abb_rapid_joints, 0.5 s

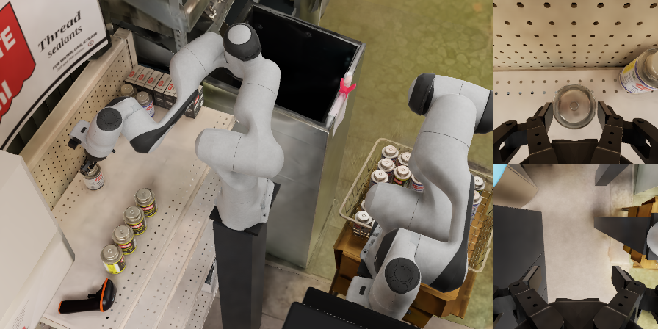R joints 0 -40 -1 -153 -1 112 45, -331 -242 309, 1 1 -100, 100 -1 1, 85. L joints 6 -77 -92 -148 -108 112 25, -81 739 117, 0 40 -91, 100 0 0, 54. Camera -913 -152 1762, 52 21 -83, 38 -92 0
T_ROB_R: MoveAbsJ [-0.1,-39.8,-0.7,-152.7,-1.1,112.1,45.1], vmax, fine, tool0;
T_ROB_R: g_MoveTo 84.9;
T_ROB_L: MoveAbsJ [5.6,-77.2,-92.1,-147.9,-107.8,111.7,24.6], vmax, fine, tool0;
T_ROB_L: g_MoveTo 53.7;

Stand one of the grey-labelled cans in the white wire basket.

T_ROB_R: g_MoveTo 85.0;
T_ROB_L: MoveAbsJ [7.2,-77.7,-94.6,-146.5,-110.1,112.6,25.2], vmax, fine, tool0;
T_ROB_L: g_MoveTo 53.9;
